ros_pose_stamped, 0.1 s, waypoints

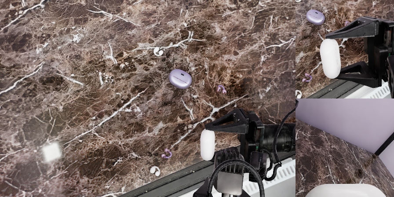R 91 -34 198, 32 95 -5, 79 -24 56, 68. L 27 2 293, 49 -42 -77, -47 -87 17, 41. Camera 124 88 753, 17 -7 -98, -38 -93 0
right_pose: {position: {x: 0.0911, y: -0.0342, z: 0.1984}, orientation: {x: -0.436, y: -0.578, z: -0.654, w: 0.219}}
right_gripper: {position: 0.0683}
left_pose: {position: {x: 0.0272, y: 0.0016, z: 0.2935}, orientation: {x: 0.918, y: -0.202, z: 0.300, w: 0.160}}
left_gripper: {position: 0.0410}

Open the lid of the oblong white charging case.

right_pose: {position: {x: 0.0761, y: -0.0418, z: 0.2242}, orientation: {x: -0.410, y: -0.558, z: -0.682, w: 0.234}}
right_gripper: {position: 0.0632}
left_pose: {position: {x: 0.0235, y: -0.0060, z: 0.2916}, orientation: {x: 0.915, y: -0.184, z: 0.319, w: 0.167}}
